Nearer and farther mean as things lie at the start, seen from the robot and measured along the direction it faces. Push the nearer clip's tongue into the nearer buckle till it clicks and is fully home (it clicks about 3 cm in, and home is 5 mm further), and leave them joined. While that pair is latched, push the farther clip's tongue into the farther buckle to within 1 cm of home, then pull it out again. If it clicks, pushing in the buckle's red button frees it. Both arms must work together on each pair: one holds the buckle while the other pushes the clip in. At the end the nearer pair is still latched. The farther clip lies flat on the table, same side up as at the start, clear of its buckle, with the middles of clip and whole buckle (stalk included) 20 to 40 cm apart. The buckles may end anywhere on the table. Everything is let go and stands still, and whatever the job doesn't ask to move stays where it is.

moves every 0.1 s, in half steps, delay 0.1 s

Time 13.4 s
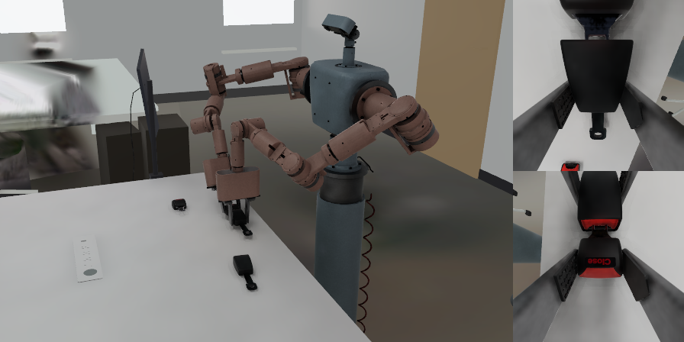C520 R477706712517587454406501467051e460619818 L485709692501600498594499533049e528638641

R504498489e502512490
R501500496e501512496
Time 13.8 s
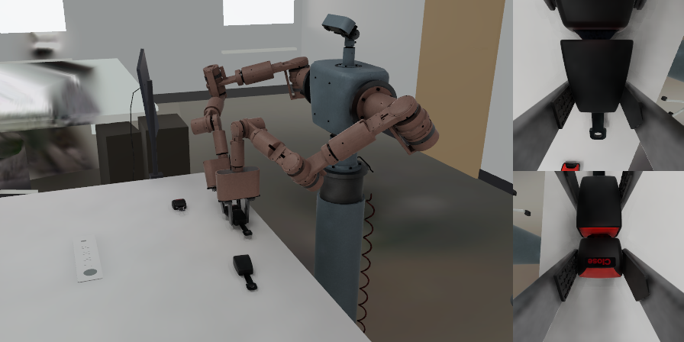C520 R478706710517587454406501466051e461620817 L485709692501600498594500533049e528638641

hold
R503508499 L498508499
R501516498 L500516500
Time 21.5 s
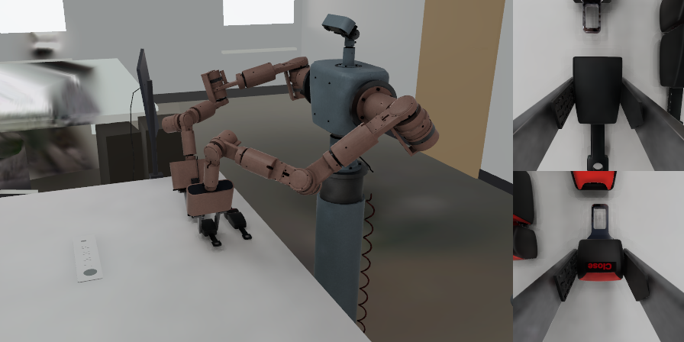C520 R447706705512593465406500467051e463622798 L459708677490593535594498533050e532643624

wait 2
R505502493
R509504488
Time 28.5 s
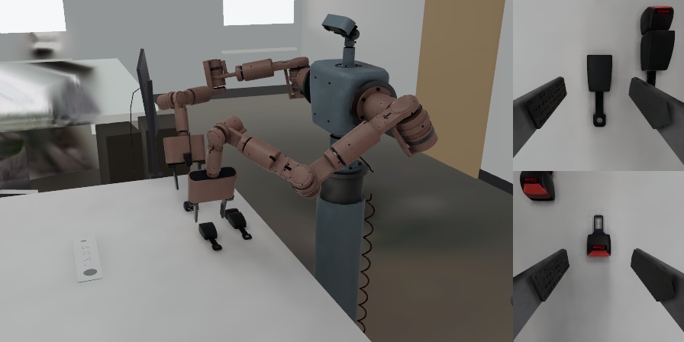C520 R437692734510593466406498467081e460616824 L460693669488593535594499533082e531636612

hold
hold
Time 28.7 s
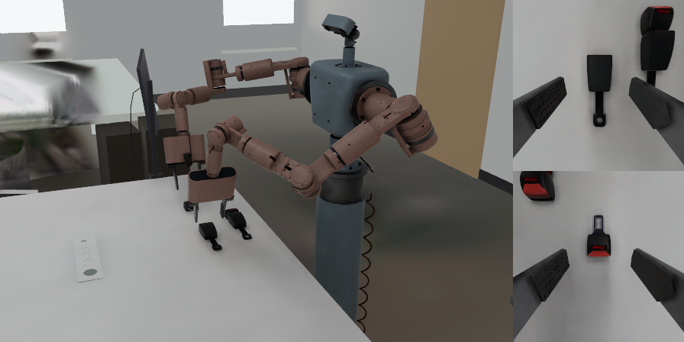C520 R437692734510593466406498467081e460616824 L461693669488593535594499533082e531636612

hold
hold
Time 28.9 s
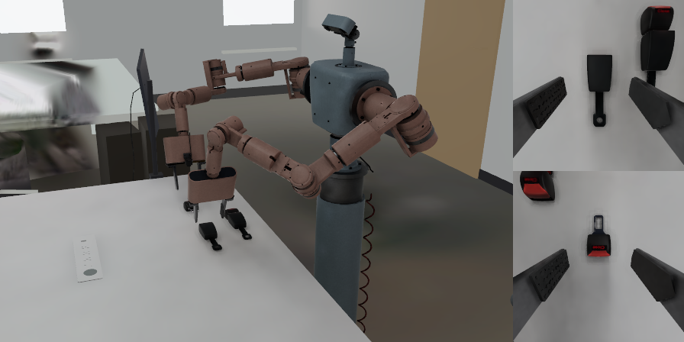C520 R437692734510593466406498467081e460616824 L461693669488593535594499533082e531636612

hold
hold
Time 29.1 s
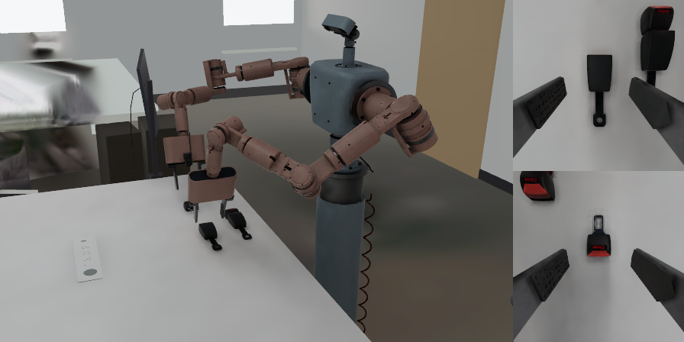C520 R437692734510593466406498467081e460616824 L461693669488593535594499533082e531636612

hold
hold
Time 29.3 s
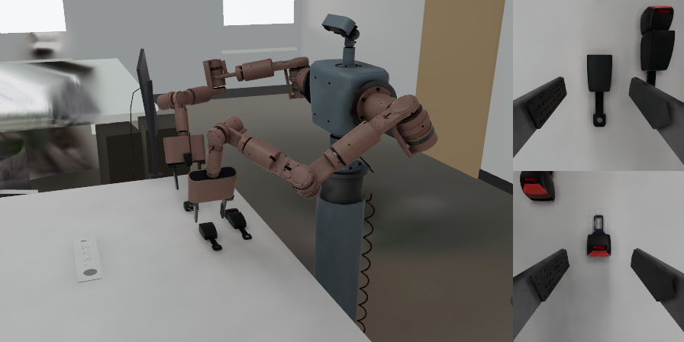C520 R437692734510593466406498467081e460616824 L461693669488593535594499533082e531636612

done
